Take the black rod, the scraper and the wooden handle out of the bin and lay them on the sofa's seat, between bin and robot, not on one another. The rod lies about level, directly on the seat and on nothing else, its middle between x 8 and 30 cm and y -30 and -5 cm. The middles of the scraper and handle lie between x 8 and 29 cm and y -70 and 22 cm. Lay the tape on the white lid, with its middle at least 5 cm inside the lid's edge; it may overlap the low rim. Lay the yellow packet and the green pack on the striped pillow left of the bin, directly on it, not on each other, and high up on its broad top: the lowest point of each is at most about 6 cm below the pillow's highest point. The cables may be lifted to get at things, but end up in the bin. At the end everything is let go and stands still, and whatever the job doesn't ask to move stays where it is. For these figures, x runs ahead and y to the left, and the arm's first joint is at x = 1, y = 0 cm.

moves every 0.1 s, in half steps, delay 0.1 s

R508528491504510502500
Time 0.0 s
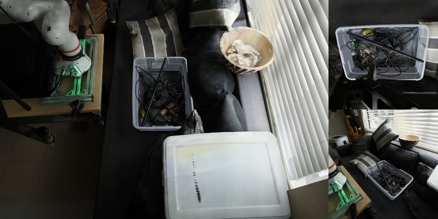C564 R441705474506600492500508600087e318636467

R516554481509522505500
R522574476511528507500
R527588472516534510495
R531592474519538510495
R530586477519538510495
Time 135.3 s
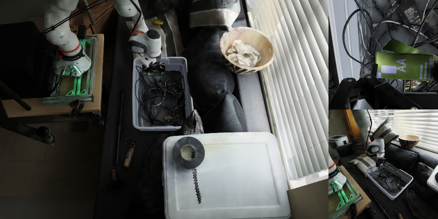C564 R483810465496600495600504506080e432647478

R474470569496506495490
R475470570496506495490
R475470579496506495490
R477472563496504495490
R476472567496504495490
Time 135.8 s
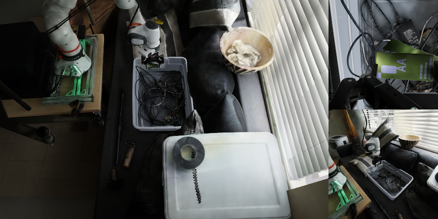C564 R481809483497600494600503506080e429646488

R474472569496506495490
R475472576496506495490
R477472563497506497490
R479474568497506497490
R480474569497506497490
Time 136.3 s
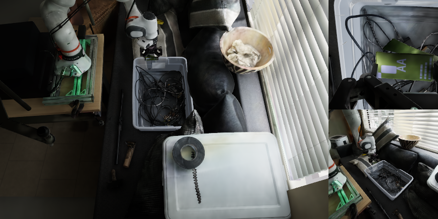C564 R478809498499600493600502507080e425646497

R483474577497506497490
R487474566497506497490
R490474571497506497490
R491476573496506498490
R490478581496506498490
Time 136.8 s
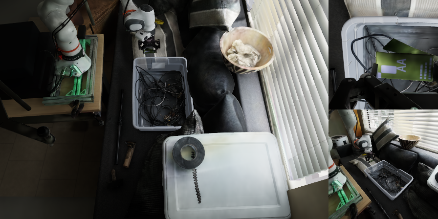C564 R476808512500600493600501508080e420646504

R493480566496506498490
R493484569497506497490
R494488570497506497490
R495490578496506498490
R497492565495506497490
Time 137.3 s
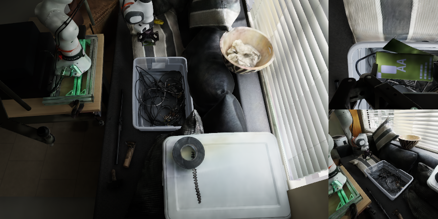C564 R473806528500600493600500508080e415646511

R498494569495504497490
R498498572495504497490
R499498579495504497490
R502498564495506497490
R501498567493504495490
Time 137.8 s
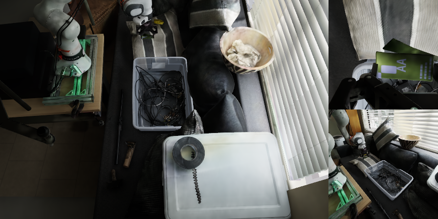C564 R471805543500600493600501508080e411648517

R502496571493504495490
R502496580493504495490
R503496566493504495490
R505496569492504494490
R505496569492504494490
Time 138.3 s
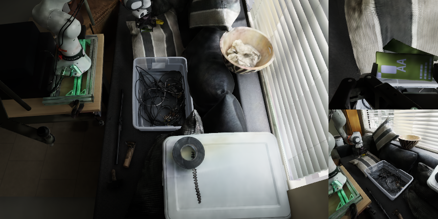C564 R468805558500600493600500509080e407651522

R506496579492504494490
R507496564492504494490
R507510564492502494490
R509526563491502492490
R510536565492502491490
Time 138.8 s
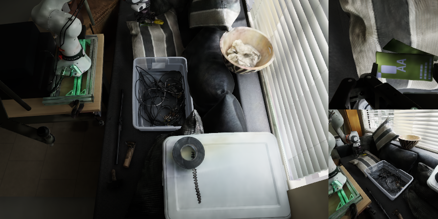C564 R466805573500600493600500509080e404655528

R513530549492504491490
R514540530494504492490
R515542511492504494490
R517542501493504495490
R516538500496504495490
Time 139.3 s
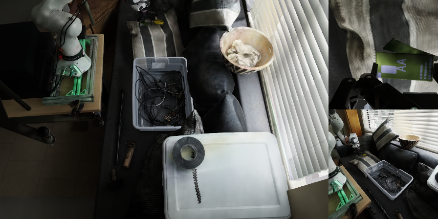C564 R466813580502600491600499509080e404663533

R514532501496504495490
R514524504498504494490
R512520505499504496490
R512516505500506494490
R512516505500506494490
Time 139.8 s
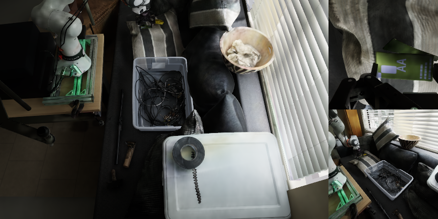C564 R466819580502599489600499510080e405669535

R512516505500506494490
R512512505500506494490
R512506505500506494490
R512502505500506494490
R512498505502506496490
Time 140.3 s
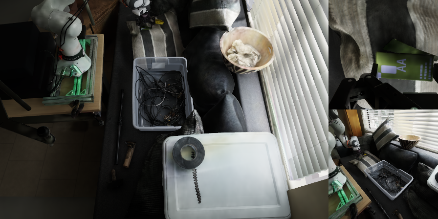C564 R466822580502599489600499510080e405671536

R512496505502506496490
R510496502
R507498499
R504498499
hold
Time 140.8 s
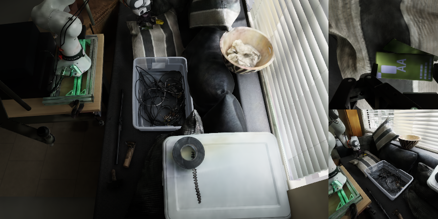C564 R467822581503599490600497507080e406671536

hold
hold
R499500498498498501514
R499500498500498500508
R499500498500500500508
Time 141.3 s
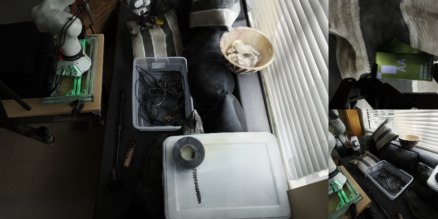C564 R467822581504599490600497507081e406671536

hold
hold
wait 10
R498472501
R497446505
R495410507
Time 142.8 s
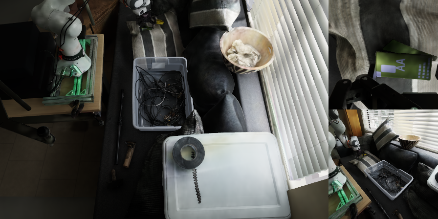C564 R468822581504599490600497507087e406670535

R494380505
R490354498
R487338490
R484332487494500502500
R481332484494500502500
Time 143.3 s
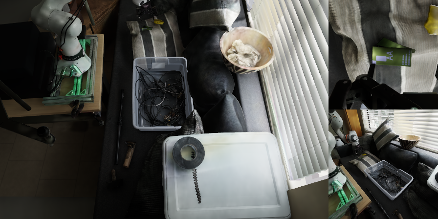C564 R469803585504600492600497507087e403660531

R482378481
R483426480
R484468477
R488492479494498500500
R490498482493498498500
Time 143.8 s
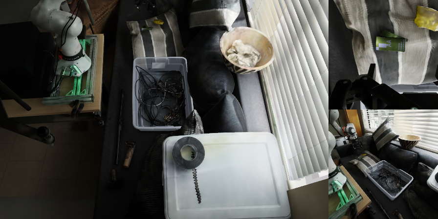C564 R468785585503600492600498507087e399648525

R493494488
R495492491
R496490495
R497492497
R499492496
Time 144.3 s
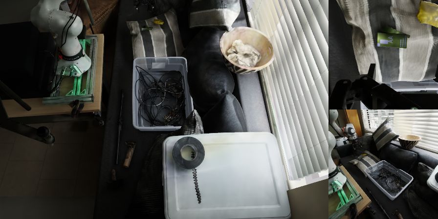C564 R467785583504599489600497508087e397648526

R500494497
R499496498
hold
hold
hold
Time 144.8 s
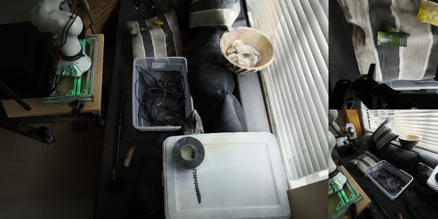C564 R467784583504599489600497508087e397647525

hold
hold
hold
hold
hold
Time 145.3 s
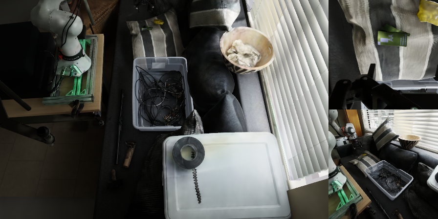C564 R467784583504599489600497508087e397647525

hold
hold
hold
hold
hold
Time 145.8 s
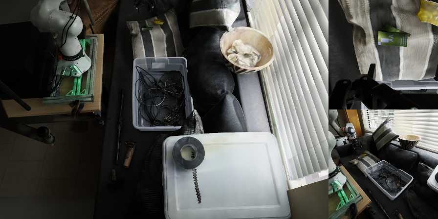C564 R467784583504599489600497508087e397647525

hold
hold
hold
hold
hold
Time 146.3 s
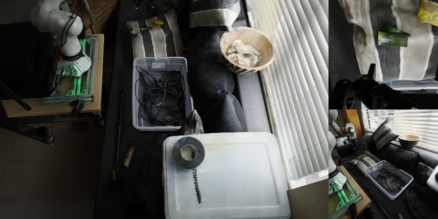C564 R467784583504599489600497508087e397647525

done
